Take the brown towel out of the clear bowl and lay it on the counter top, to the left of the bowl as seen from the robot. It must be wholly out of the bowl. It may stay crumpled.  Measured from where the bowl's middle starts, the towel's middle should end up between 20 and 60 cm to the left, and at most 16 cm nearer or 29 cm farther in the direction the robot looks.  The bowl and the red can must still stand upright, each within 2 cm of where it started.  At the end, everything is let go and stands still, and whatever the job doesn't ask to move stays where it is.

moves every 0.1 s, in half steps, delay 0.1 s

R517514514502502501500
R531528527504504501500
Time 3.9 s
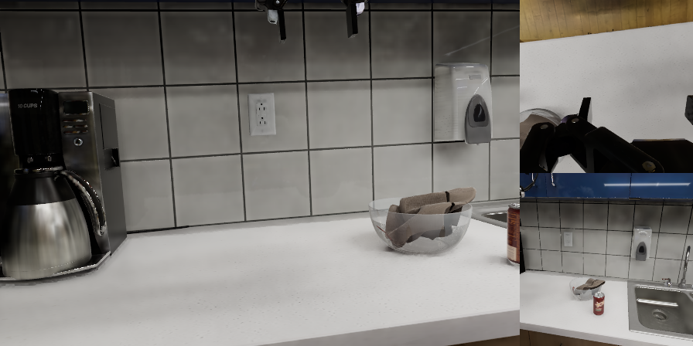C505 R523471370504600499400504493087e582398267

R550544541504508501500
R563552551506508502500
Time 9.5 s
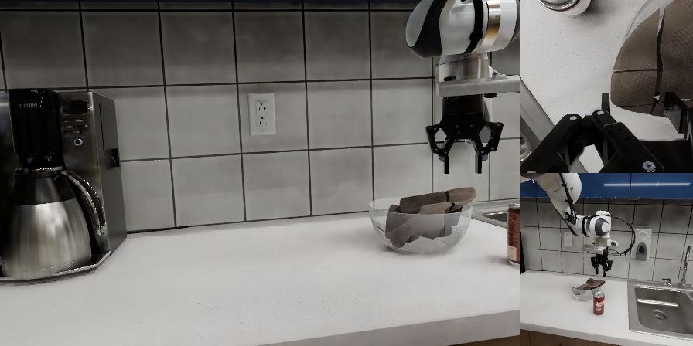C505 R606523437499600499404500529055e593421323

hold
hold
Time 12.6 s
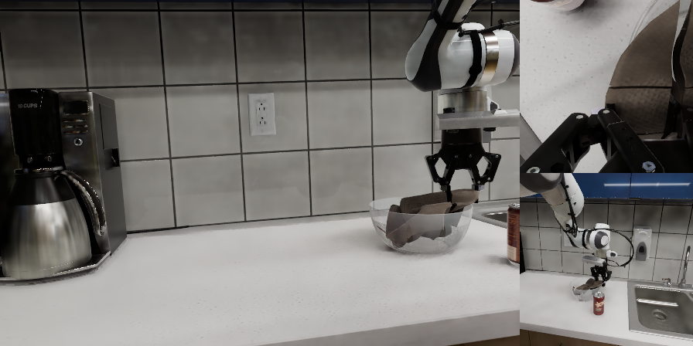C505 R606539438500600499404500527047e593426328

R501494496
R501494496
R501494496
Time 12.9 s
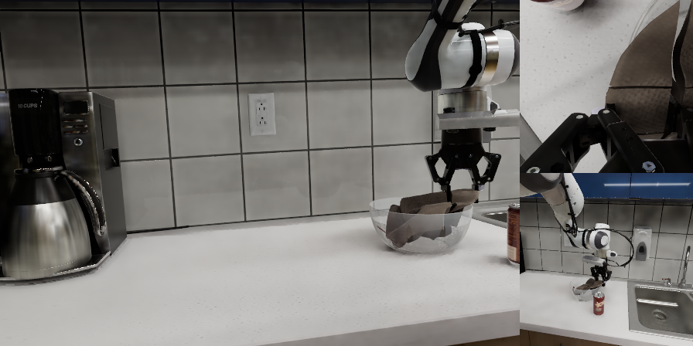C505 R606538438500600499404500527047e593426328

R501496496
hold
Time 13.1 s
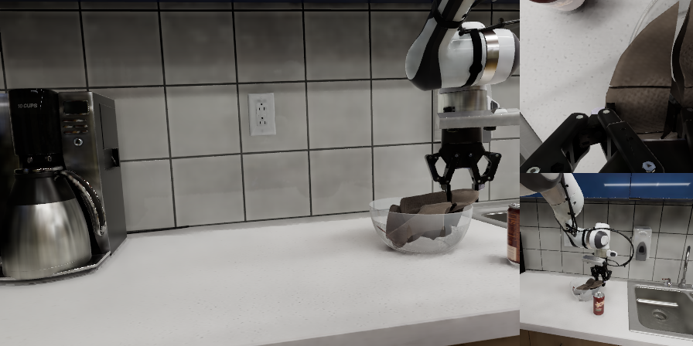C505 R606538438500600499404500527047e593425328

hold
R498502499
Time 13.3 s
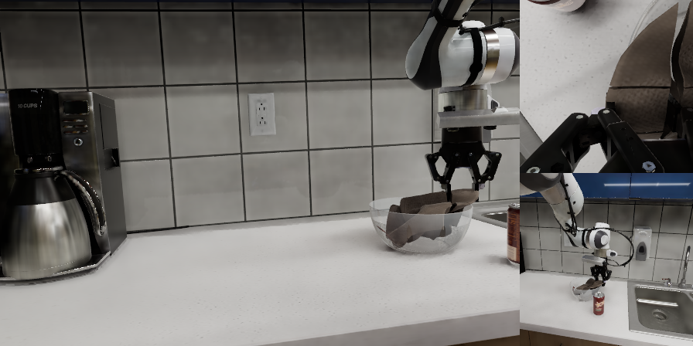C505 R606538437500600499404500527047e593425328

R493502502
R489502503501500498494
R486502504501500498494
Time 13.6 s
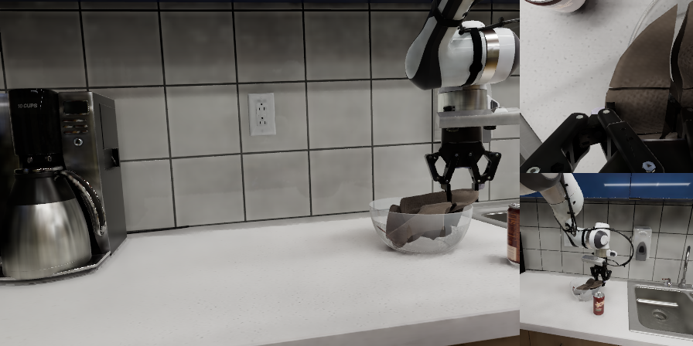C505 R605538437499600499404500526046e593425327

R490502505501500498491
R494500505
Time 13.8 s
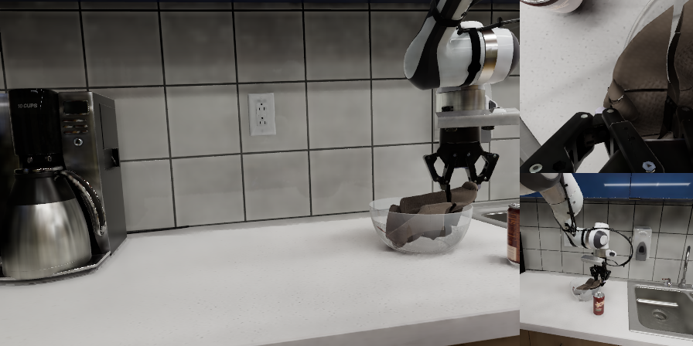C505 R604538437499600499403499526040e593425328

R499500504
R499500504
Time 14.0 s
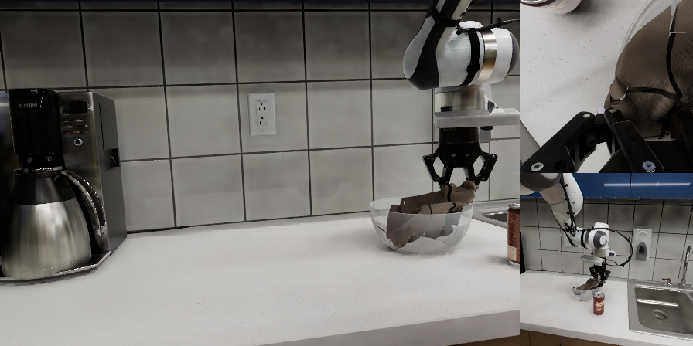C505 R604538437499600499403499526037e593425328

hold
hold
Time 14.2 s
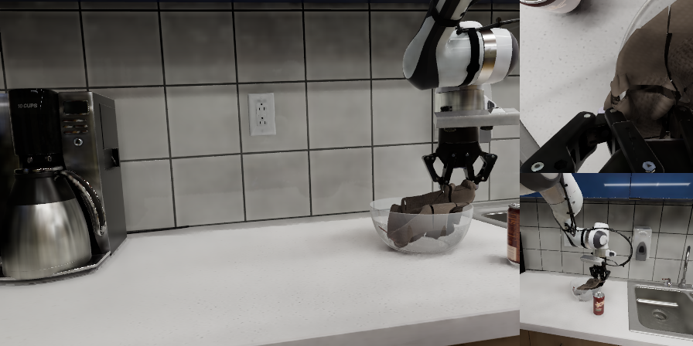C505 R604538437499600499403499526037e593425328

hold
hold
hold
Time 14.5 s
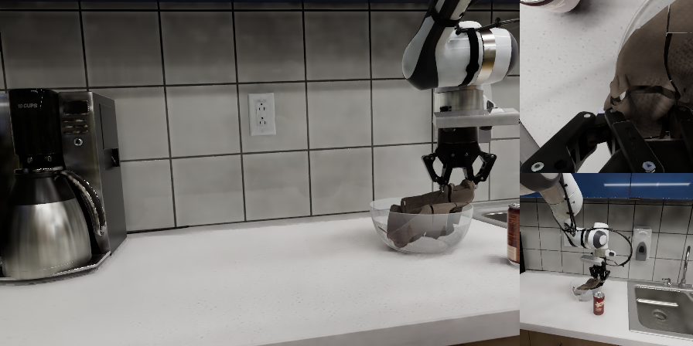C505 R604538438499600499403499525037e593425328

R503502503
R504502501499502497463
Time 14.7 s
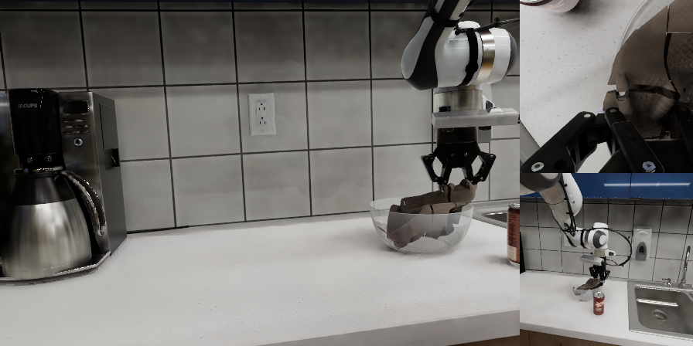C505 R603538438500600499403500526037e593425328

R504502501500502500463
R504502501500502500465
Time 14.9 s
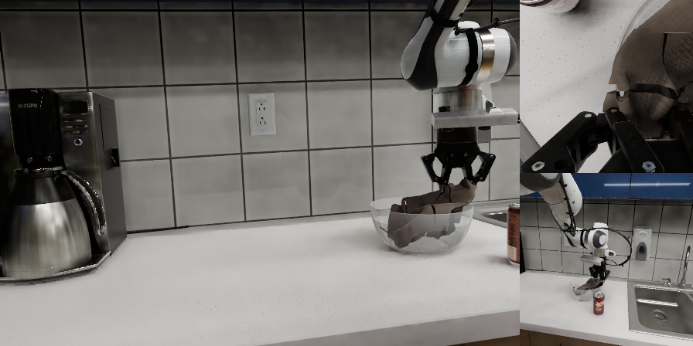C505 R603538438500600499403500526034e593425328

R504502501500500500467
R501502503500500500467
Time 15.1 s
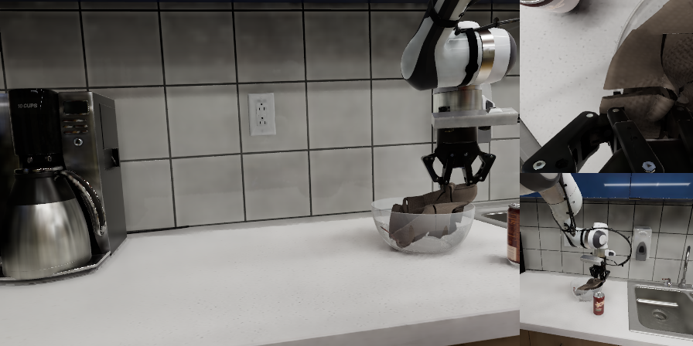C505 R604538438500600499404500526033e593425328

R499502502500500500467
hold
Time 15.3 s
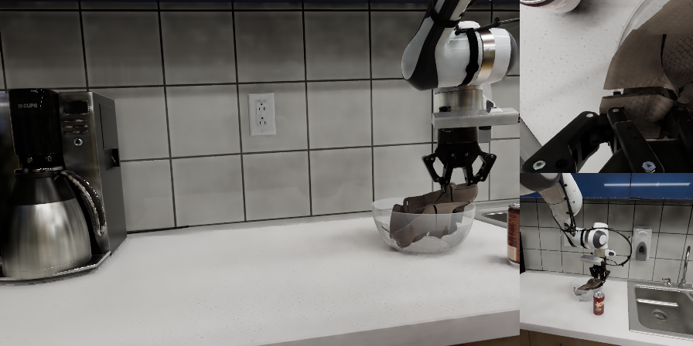C505 R604538438500600499404501527033e593425328

hold
hold
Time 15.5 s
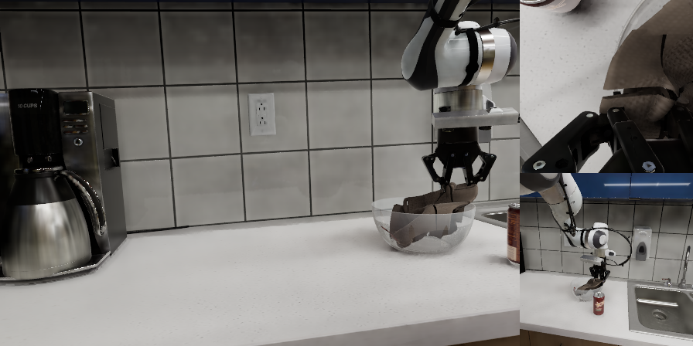C505 R604538438500600499404501527033e593425328

hold
hold
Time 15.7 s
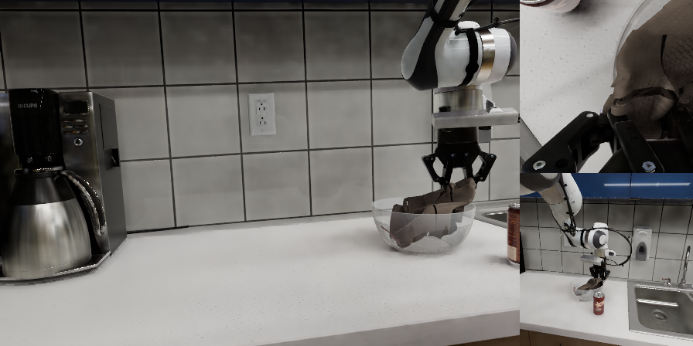C505 R604538438500600499404501527033e593425328

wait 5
R497486503
R494472505499500502490
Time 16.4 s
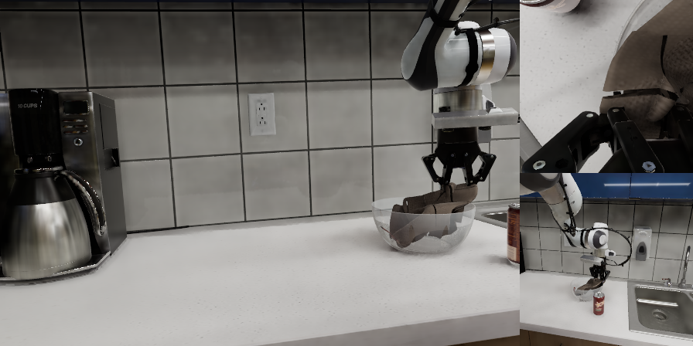C505 R604538438500600499404501527033e593425328

R481452500503500503490
R466436494507500504490
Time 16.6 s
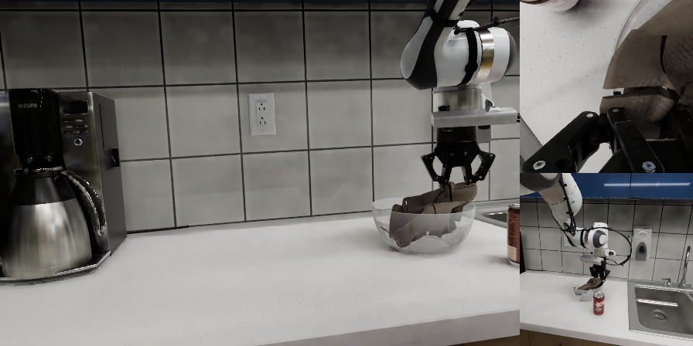C505 R604537438501600500404501526033e593425328

R453418483509500505490
R443406474513500506490
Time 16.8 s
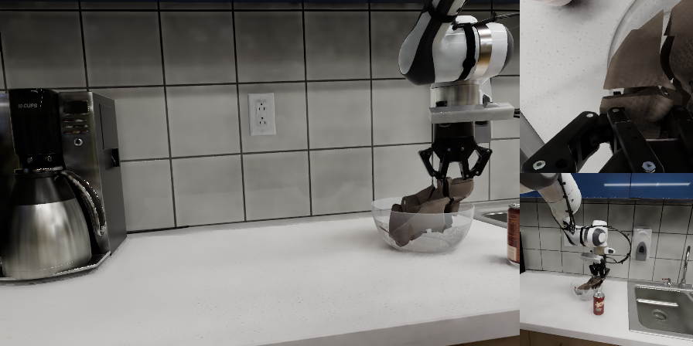C505 R603535440501600501403500526033e592424327

R449394463521500507490
R458386453527500508490
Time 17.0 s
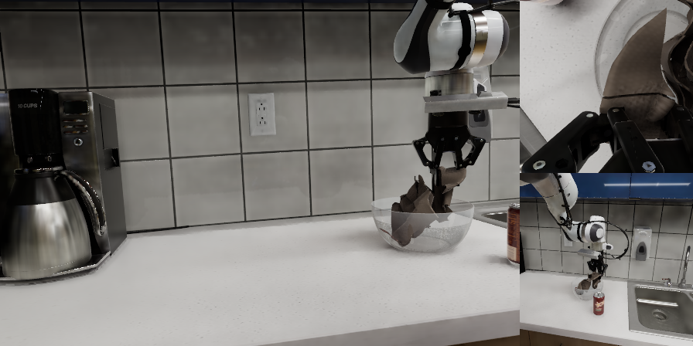C505 R599527440500600506403499526033e591421323

R471378440532500510490
R478372430536500511490
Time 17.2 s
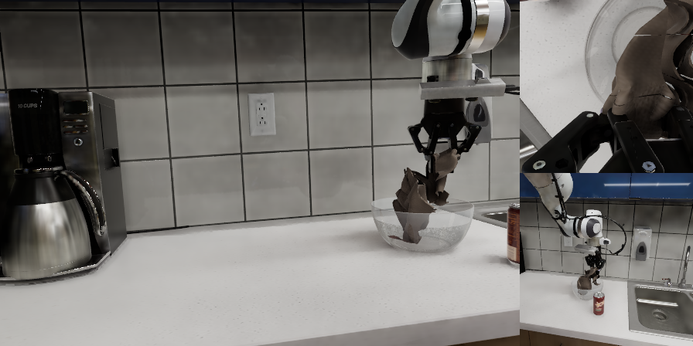C505 R596520440500599513403496525033e590416318

R458394428528500511490
R433422426518498508490
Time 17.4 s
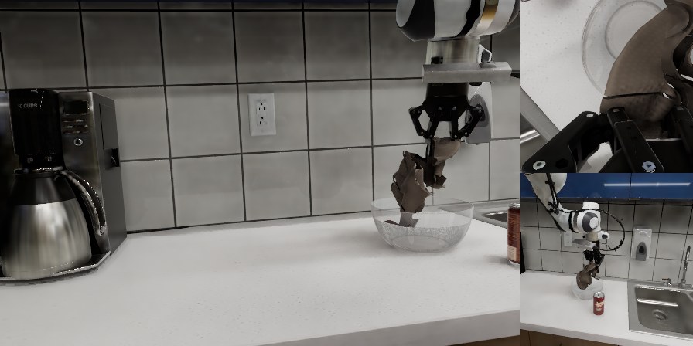C505 R595511438498598522404492526033e590411310

R422450434510496507490
R408474446506498506490
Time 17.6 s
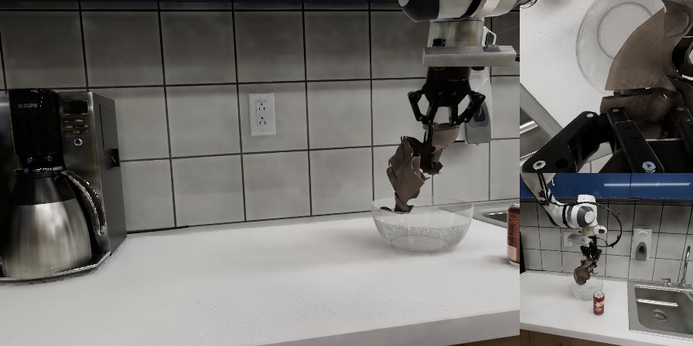C505 R591505435497596526404490525033e589407304

R405488455
R401494460
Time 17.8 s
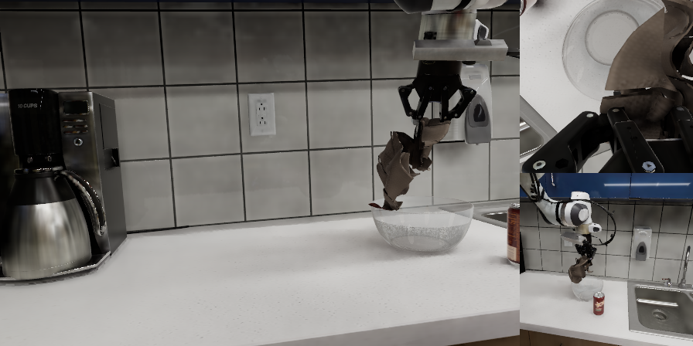C505 R584503432496596528404489524033e588405300

R425496466499500502490
R427496466
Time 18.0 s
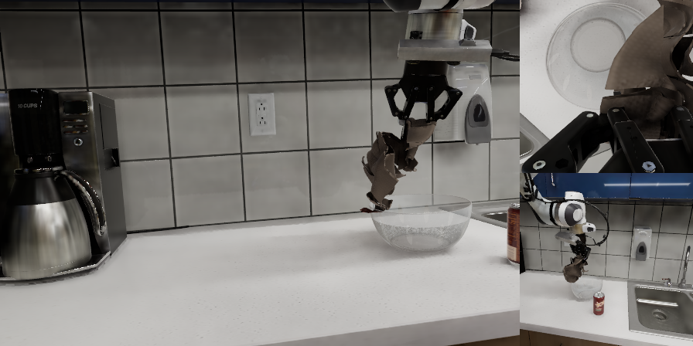C505 R577503430494596528404487524033e587404299

R426496468
R418496468497500497490
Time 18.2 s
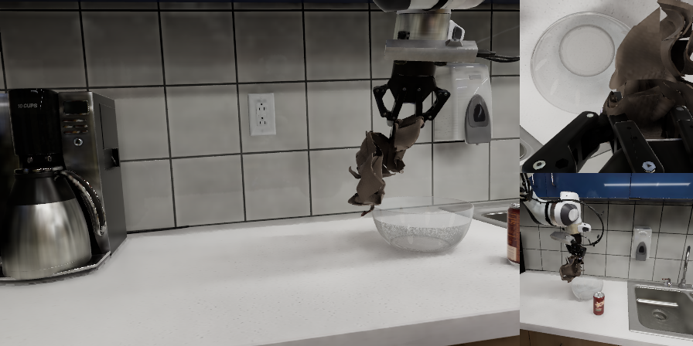C505 R571503429494596528404487525033e586404298

R434494471
R430492470
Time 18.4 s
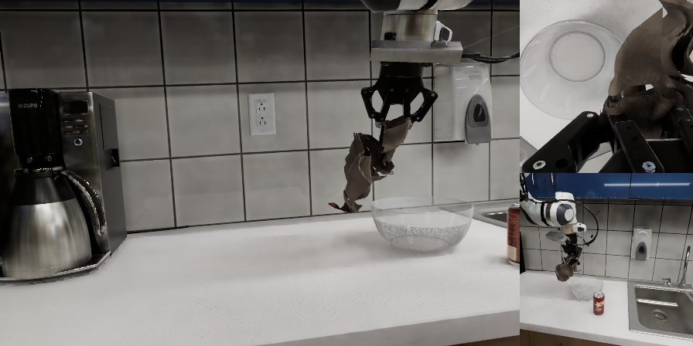C505 R565503428494596527404487525033e584404298

R428494469
R420494466
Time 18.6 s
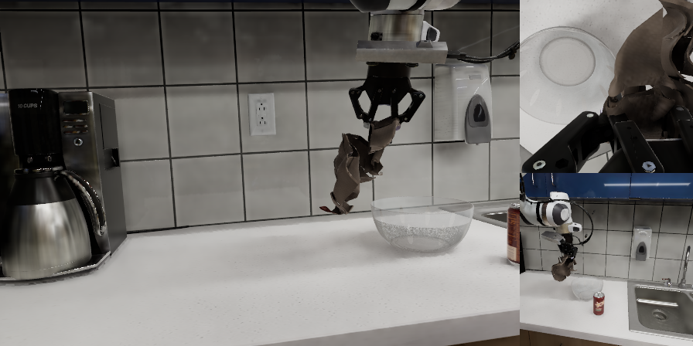C505 R559503428494596527404487525033e583404298

R436494469
R434496471495500496490
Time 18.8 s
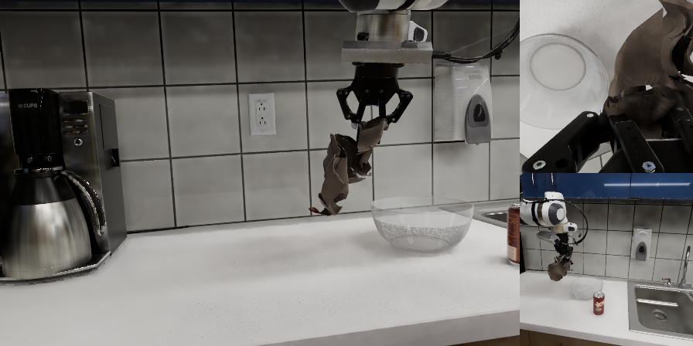C505 R553503426494596527404487525033e582404298

R431500472495500496490
R421502471493500496490
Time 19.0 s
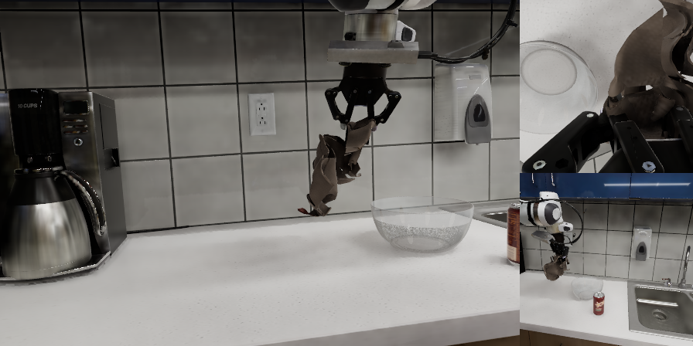C505 R547503425494596527404487525033e581404298

R436502478495500496490
R435514481493500496490
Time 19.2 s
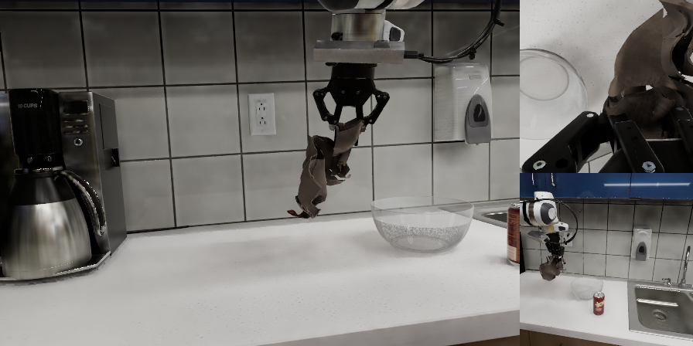C505 R541504423494596527404487525033e580404298

R434526483490500497490
R425538485489500496490
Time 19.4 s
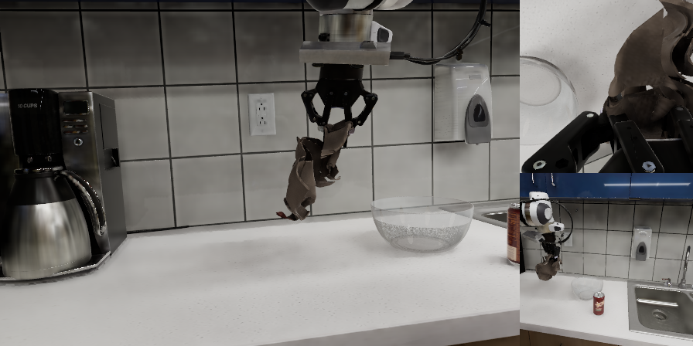C505 R536504422494596526404487525033e579405298

R440532490491498495490
R448544492487498494490
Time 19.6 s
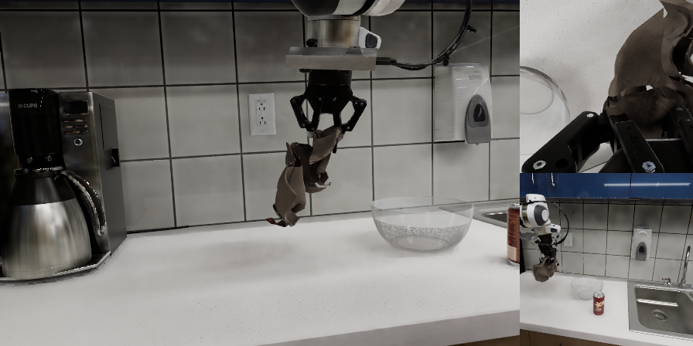C505 R531507420494597525404488525033e577406300

R454556492485500495490
R454570492481500494490
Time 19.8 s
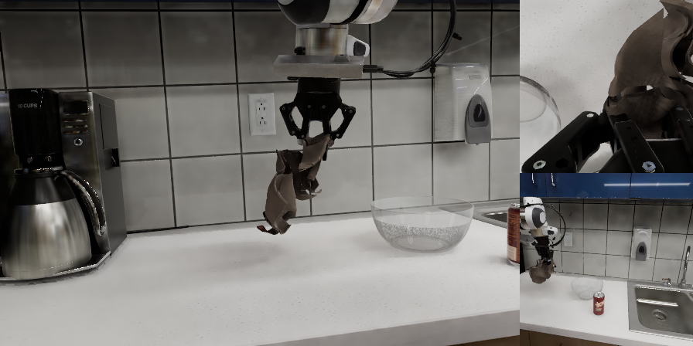C505 R527511420495597523404489525033e576407302

R464556495485500495490
R471562499485500495490
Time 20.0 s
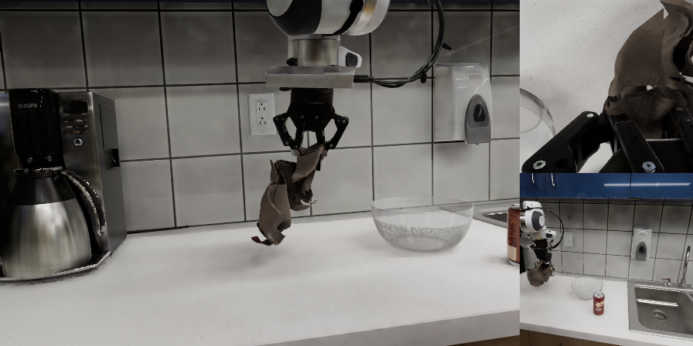C505 R523516419495598519404490526033e574409306

R479558500485500495490
R485558500485500493490
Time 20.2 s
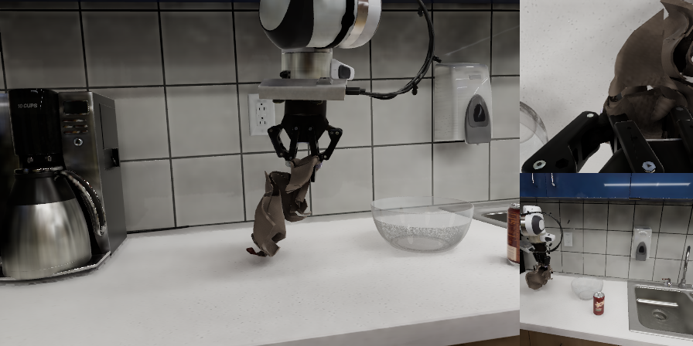C505 R521521419495599516404491526033e573411309

R486552498487498494490
R488540498489498494490
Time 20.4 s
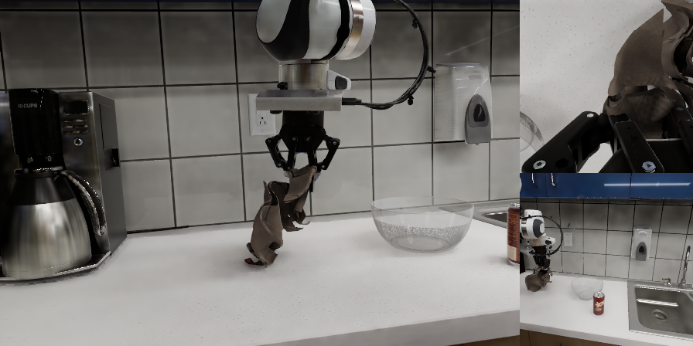C505 R520524419496599514404492526032e572413311

R490532497490498497490
R495524496490500497490
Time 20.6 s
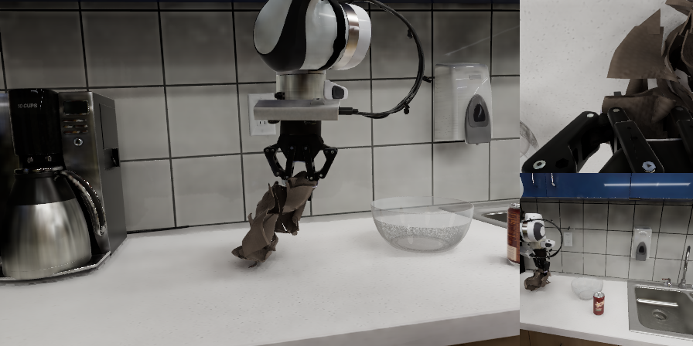C505 R519529419497599512404494526032e571415314

R497520497490500497490
R497516495490500497490
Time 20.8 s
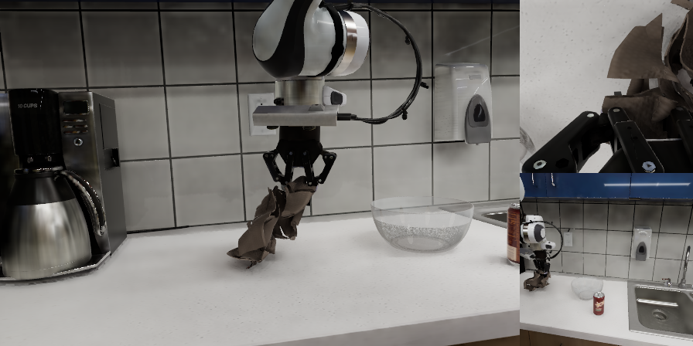C505 R519531419497599510404494526030e571416315

R495516494492500498472
R495514494492500498472
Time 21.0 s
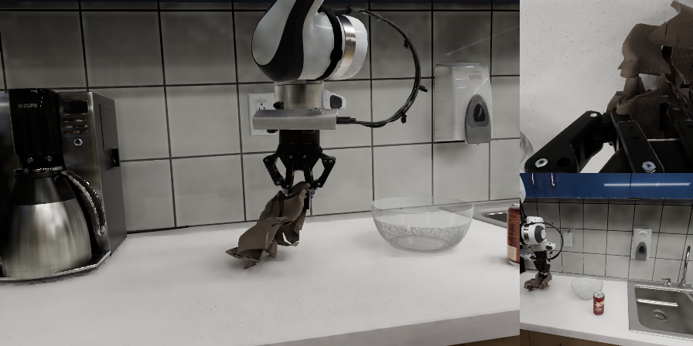C505 R519533419497600509404495526028e570417316

R495514494492500498472
R495508494492498498490
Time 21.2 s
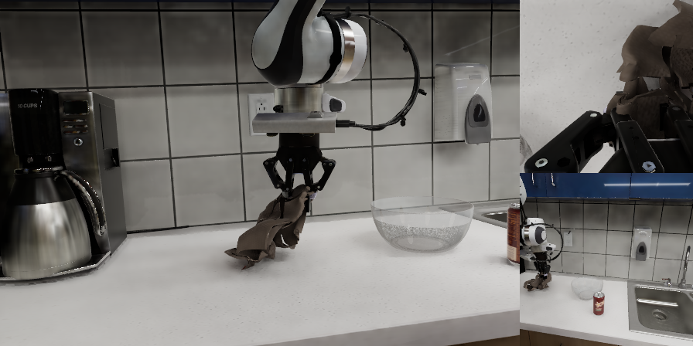C505 R519534419497600509404495526028e570418317

R496504492494498498490
R497502491495498496490
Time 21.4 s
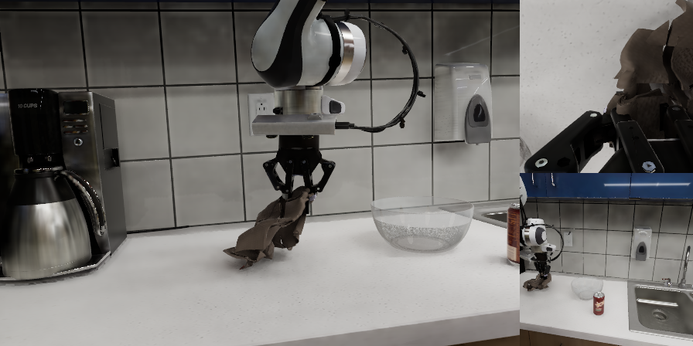C505 R519535419497600508404495527028e570418318

R497500491495498496490
R497500491495498496490
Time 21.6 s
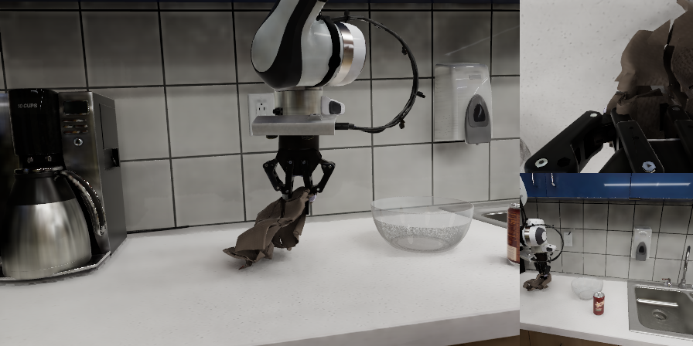C505 R519535419497600508404495527028e570419318

R499498491
R498498493
